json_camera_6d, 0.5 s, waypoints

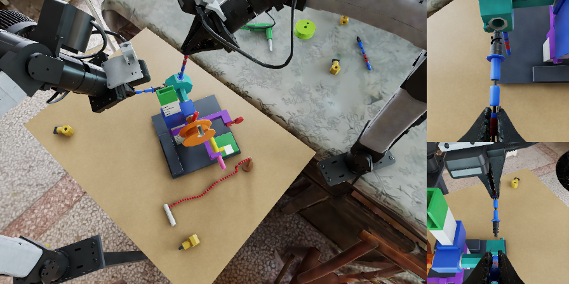R -51 -188 534, -81 46 38, -34 -88 34, 7. L -187 -111 589, 38 4 93, 33 93 -17, 7. Camera 709, -2 -37 -93
{"right": {"position": [-0.051, -0.188, 0.534], "rotation": [-0.484, -0.143, -0.863, -0.341, -0.878, 0.337], "gripper": 0.007}, "left": {"position": [-0.187, -0.111, 0.589], "rotation": [0.867, -0.365, -0.340, 0.325, 0.930, -0.169], "gripper": 0.007}}

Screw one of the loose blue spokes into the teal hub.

{"right": {"position": [-0.051, -0.188, 0.534], "rotation": [-0.485, -0.143, -0.863, -0.341, -0.878, 0.337], "gripper": 0.005}, "left": {"position": [-0.177, -0.113, 0.591], "rotation": [0.872, -0.359, -0.333, 0.320, 0.932, -0.167], "gripper": 0.000}}
